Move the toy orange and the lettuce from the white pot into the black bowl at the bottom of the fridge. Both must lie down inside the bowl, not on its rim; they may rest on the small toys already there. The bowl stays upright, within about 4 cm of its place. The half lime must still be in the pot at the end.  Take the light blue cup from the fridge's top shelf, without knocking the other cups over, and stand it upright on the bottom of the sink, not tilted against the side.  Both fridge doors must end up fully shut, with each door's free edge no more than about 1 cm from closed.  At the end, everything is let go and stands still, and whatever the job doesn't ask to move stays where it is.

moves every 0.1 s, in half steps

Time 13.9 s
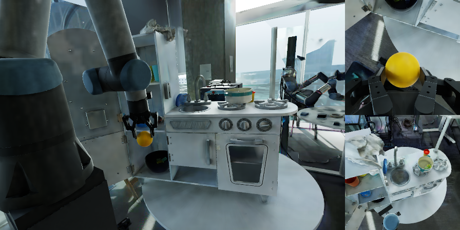C514 R462561414501599516600499497056

R530530578515512487490
R534542597520514484490
R534554616524518483490
R530566627528520482490
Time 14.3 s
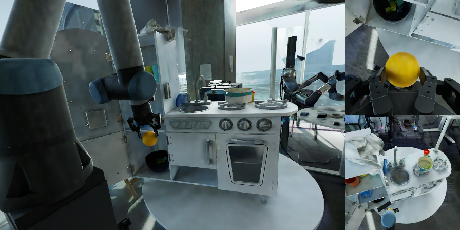C514 R465566424508597523599494491056

R521578633532520482490
R508588635536522483490
R495598630542522484490
R478604620544522487490
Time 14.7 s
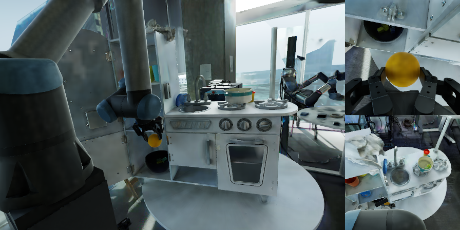C514 R467574438516593533598489483056

R465608607547522490490
R450608590546522494490
R440606571548520496490
R434602551546518497490
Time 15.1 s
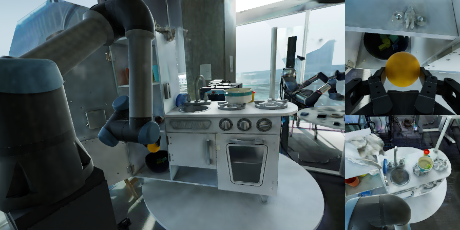C514 R462589451524583550595490470056

R431594534543516501490
R433584518540514503490
R439570507534512503490
R447556501530510504490
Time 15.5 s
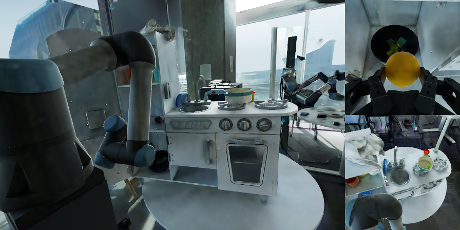C514 R455598454527575560593495464056

R462540498522506503490
R474526498514504501490
R486514499508502500490
R494508501
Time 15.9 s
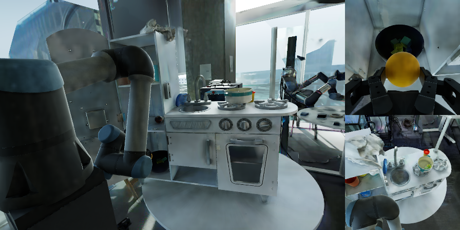C514 R450603453528570566592500461056

R498504502
hold
hold
hold
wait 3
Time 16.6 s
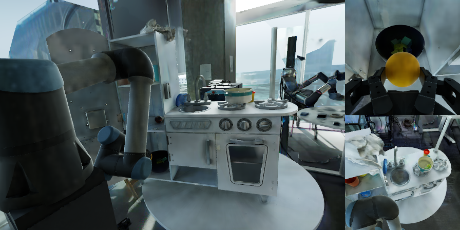C514 R450603454528569566592500461056

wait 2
R504504511502500500490
R508508522504500499490
R512512531507500497490
R514516538507500497490
R516518540509500498490
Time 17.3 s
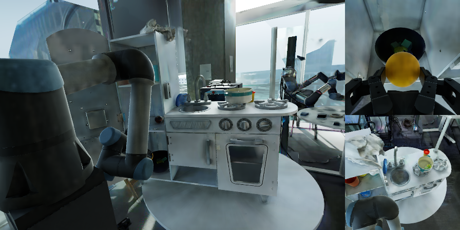C514 R451604457529567568592500461056

R516518542509500498490
R516520542509500498490
R516520542509500496490
R511516533507500497490
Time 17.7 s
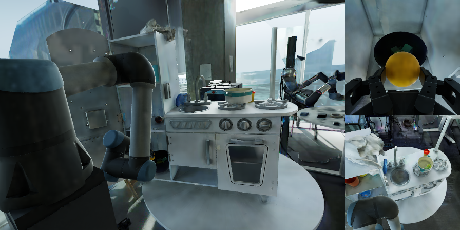C514 R453606462530564571592500461056

R511518533505500497490
R511518533505500497490
R513522535
R514524538507500497490
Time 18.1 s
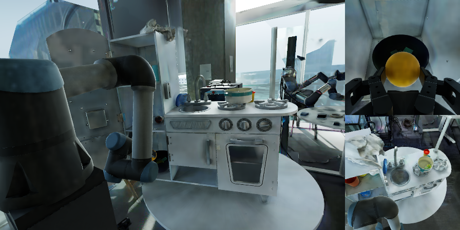C514 R454608466531562572592500461056

R514524540507500497490
R514524540507500497490
R514524540507500497490
R514526540507500497490
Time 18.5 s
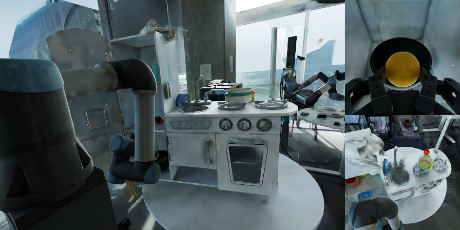C514 R456611471531560574592500461056

R511522533
R512524531502498498490
R512526529500496500490
R512530531
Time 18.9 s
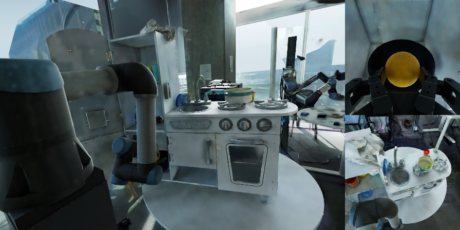C514 R457613475531558575592500461056

R512532531498494502490
R513534534498494502490
R513534534496492501490
R513536534496492501490
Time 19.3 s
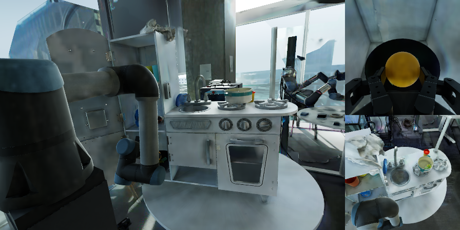C514 R459617479529559575593500464056

R515536534496492501490
R513528527498494500490
R510530519485494505490
R508532512471496510490
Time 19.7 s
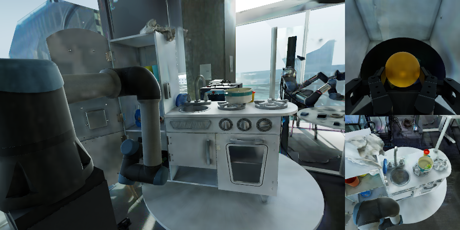C514 R460621483527561575594500466056

R505536507458496516490
R505536505449496518490
R503526503458496514490
R504518501469496510490
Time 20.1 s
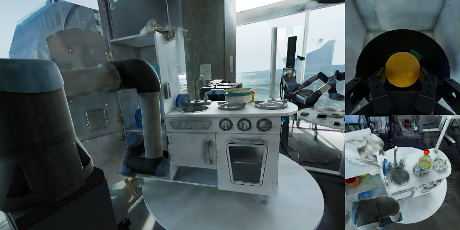C514 R461624484523571566595500468056

R500500500500500500490
hold
R497490493
R497490493
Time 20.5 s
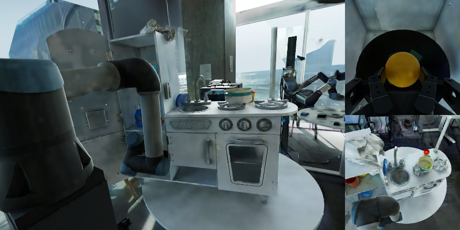C514 R461624484522572565595500468056

R499492494
R499494496
R498496498
hold
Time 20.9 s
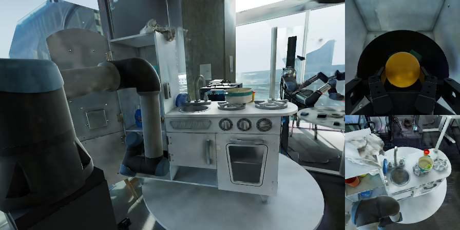C514 R460623484523572566595500468056

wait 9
R500502500500506500490
R500504500500510500490
R498506500498516500490
R498508500498518502490
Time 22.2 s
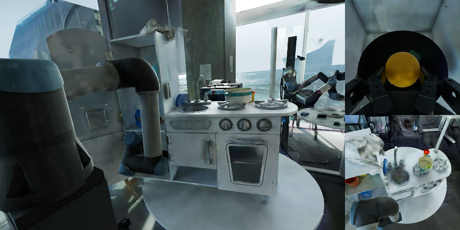C514 R460623484524572566594500465056

R498508500498518502490
R498510500498518502490
R498508500498518502490
R498508502498520502490
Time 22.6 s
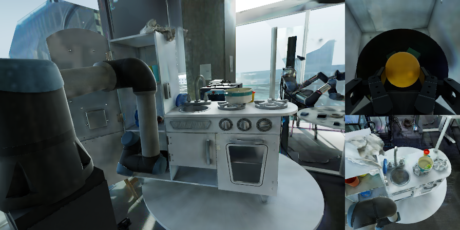C514 R460624483529572562590500457055

R498510502496522501490
R498508502498518502490
R498506502498514500490
R500504502498508500490
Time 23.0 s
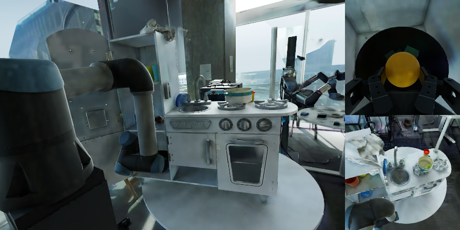C514 R460625483534573559587500450055

R500502502500504500514
R500502502500502500510
R500502502500502500510
R500502502500500500510
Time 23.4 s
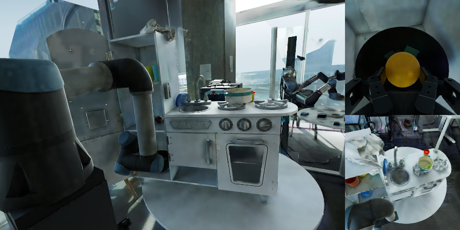C514 R460625483535573559586500449061

R500502500500500500509
hold
hold
hold
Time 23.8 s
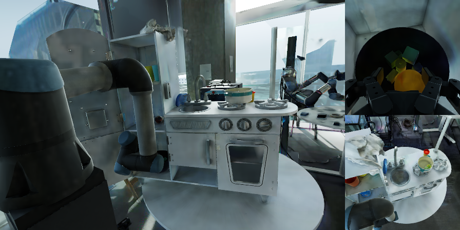C514 R460625484535573559586500449066

hold
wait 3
R502500500502500498500
R502496500505502497500
R502494502509502494500
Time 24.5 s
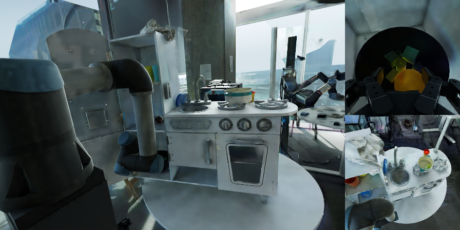C514 R460625483535572559586500449066

R501492504512502492500
R501492506512502492500
R501490506514502493500
R501490506514502493500
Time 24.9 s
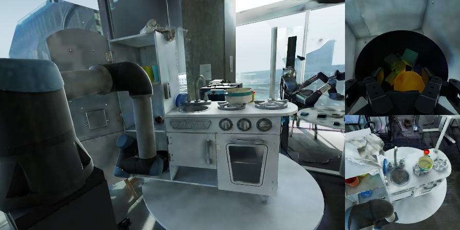C514 R460624484538568562586500448066

R501490506514502493500
R501490506514502491500
R499490506514502491500
R497492503512500492500
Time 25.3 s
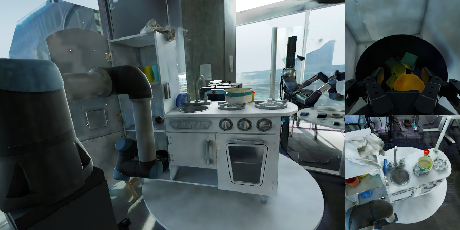C514 R460623484540564566585500448066

R498492502509500496500
R496494499507500497500
R497494497
R495494497503500497500
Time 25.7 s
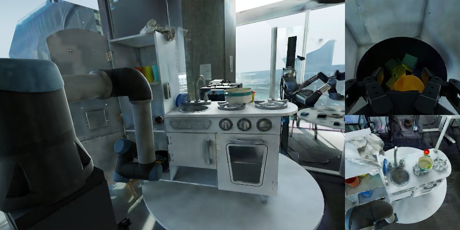C514 R460622484541561568585500448066

R495494497
R495494495503498497500
R495496495
R493496492
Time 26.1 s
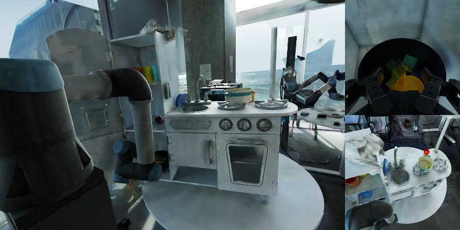C514 R460621484542559569585500448066

R493496492502500498500
R493496492
R493496492502500498500
R493496492
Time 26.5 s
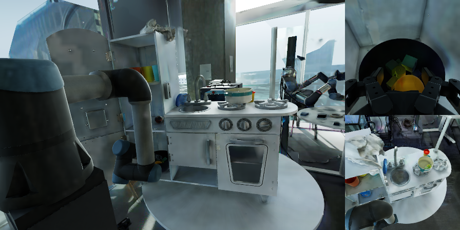C514 R459621483542558570586500448066

R493496492504498499500
R493496492
R493496492
R495496493
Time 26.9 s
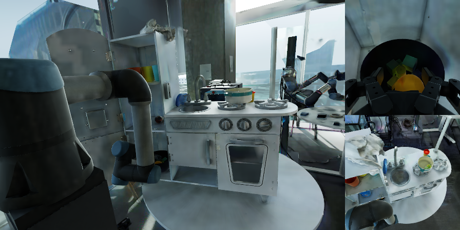C514 R459620483542557571586500449066

R495496493502500498500
R495496493
R495496493
R495496493502500498500
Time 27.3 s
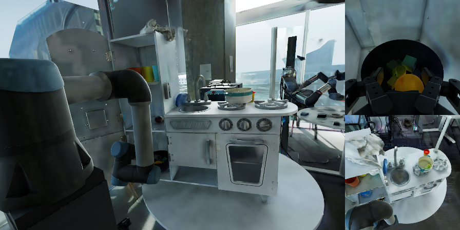C514 R459620482542556571586500449066

R495496493
R496496491
R494496491
R494496491
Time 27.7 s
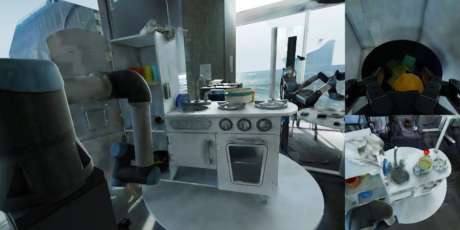C514 R458619481543555572586500449066

R493496492
R493496492500498498500
R495496493
R495494495
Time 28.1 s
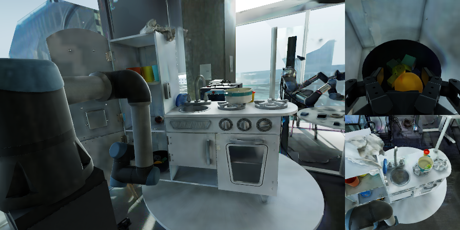C514 R458619480543555572586500449066

R495496493
R493496492
R493496492
R493496492
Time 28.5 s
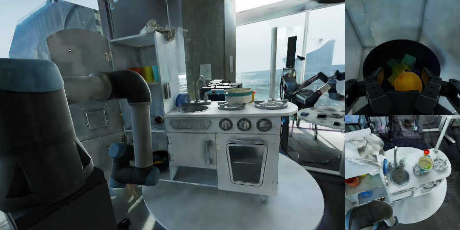C514 R457618479542554572586500449066

R493494494
R495494495
R495492495502500500500
R495492495
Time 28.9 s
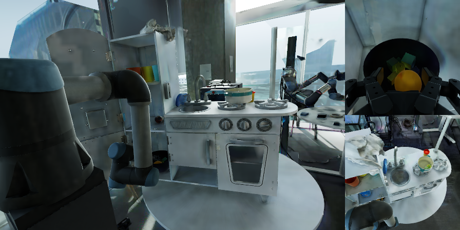C514 R457618478542554572586500450066

R495490497
R495490497
R495492497502498500500
R495492495
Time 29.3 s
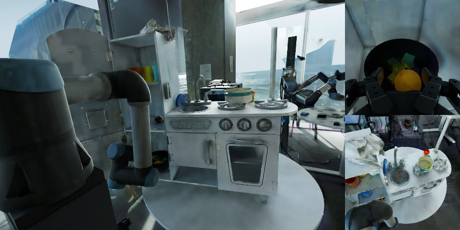C514 R457618478542554573586500450066

R495490497
R497492497
R498494500
R500494500
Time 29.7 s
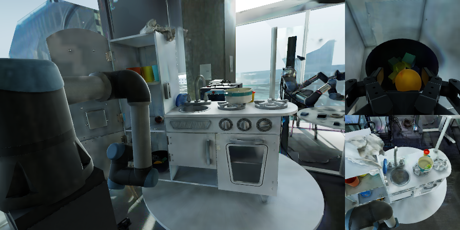C514 R456617477542554573587500450066

R500494502
R500494502
R500496502
hold
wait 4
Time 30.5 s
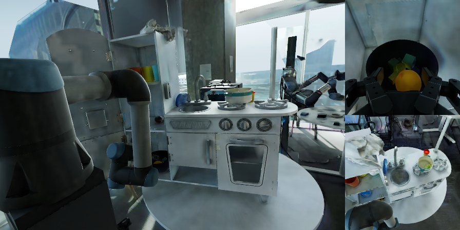C514 R456617477542554573587500450066

R484474472498502500476
R467448444496504499476
R458428409491500502476
R455414386484494507490
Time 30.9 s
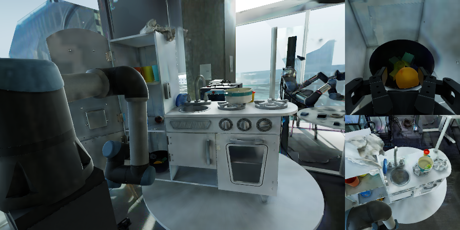C514 R453612472542555572586500450048

R468412372475488513488
R480412365468482518500
R506418387468486514500
R528424410473490511500
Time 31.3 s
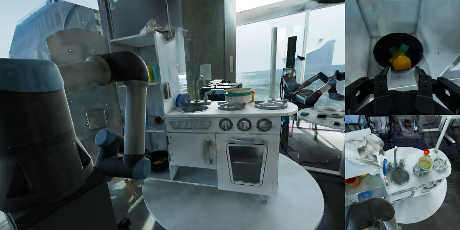C514 R451602457535565567589499455041

R560416423474494507500
R587404429472496504500
R608392427471498504500
R621384424469500503500
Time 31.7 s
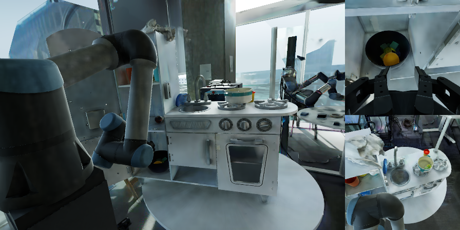C514 R460591448532573560590496457041

R595410441475500503500
R597408439475500503500
R599404437475500503500
R611394432473500502500
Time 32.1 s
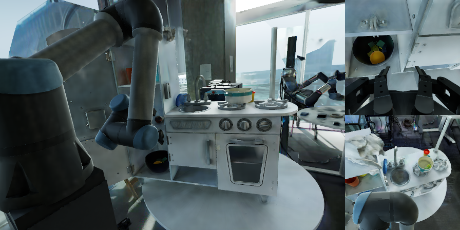C514 R472579441532579552590492457041

R620386426471500502500
R595410441477500501500
R597408439475500501500
R599404437475500503500
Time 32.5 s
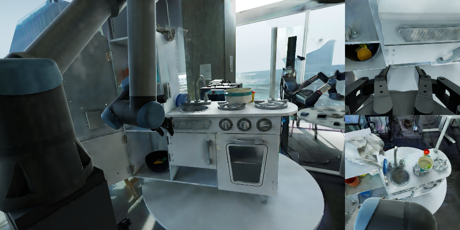C514 R484568435531584544590488458041

R611396438471500502500
R620386438469500502500
R626382447469500502500
R632380459469500502500
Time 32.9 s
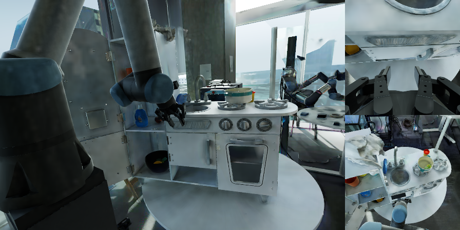C514 R499554427531589532590484460041

R602408473477500501500
R603408487477500501500
R606408500475500501500
R619402519473500502500
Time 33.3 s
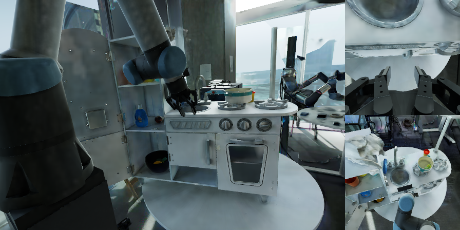C514 R512543425530593523590480462041

R630396534471500502500
R636392552471502502500
R605416545477500501500
R607414556477500501500
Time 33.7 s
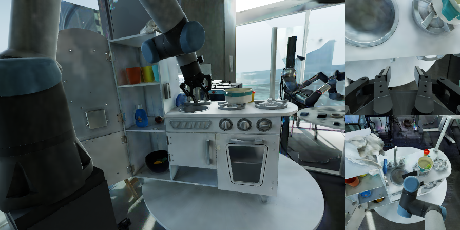C514 R526531430529595512590477464041

R609416564477500501500
R619412577473500500500
R629406585471500502500
R602426567477500501500
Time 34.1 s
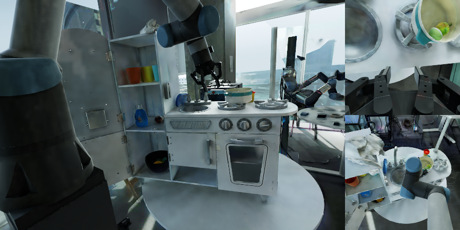C514 R540520438529596502590473466041

R604424569477500501500
R600428567479500502500
R605426572479500502500
R594434565484500501500
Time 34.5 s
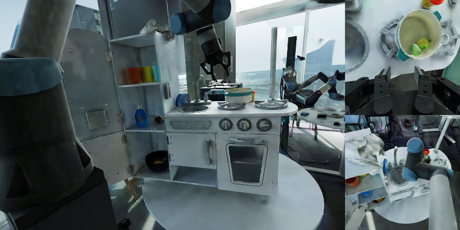C514 R551512445529596495590471468041

R582444556487500501500
R557464539492500500500
R536480524
R519492514
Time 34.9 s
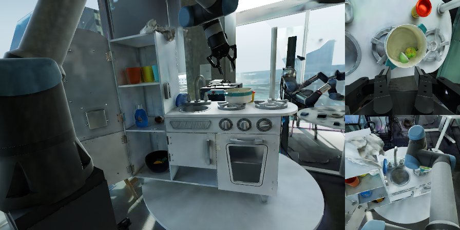C514 R560505451529595490590470470041

R511498506
R505502505
R503504503
R502504502
